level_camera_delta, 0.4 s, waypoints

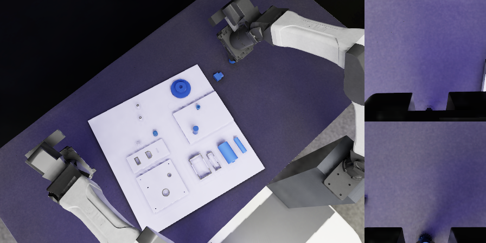R 161 853 476, -28 91 32, 74 -1 67, 12. L -277 851 109, -31 89 33, 74 1 67, 7. Camera 880, 0 95 30, 100 0 0

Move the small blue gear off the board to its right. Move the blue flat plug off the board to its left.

R492503503503497503488 L503507502499503498493
